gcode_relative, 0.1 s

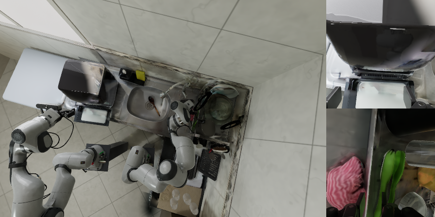R 411 -674 235, -4 -58 -81, -4 -81 58, 27. L 355 258 553, 51 0 -86, -4 -100 -2, 89. Camera 252 -401 1514, 15 1 -99, 6 -100 0

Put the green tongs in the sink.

T1 G91 G1 X-1.0 Y-7.1 Z-3.3 A-0.2 B0.0 C-0.3 S27.0
T2 G91 G1 X0.0 Y0.0 Z0.0 A0.0 B0.0 C0.0 S89.3
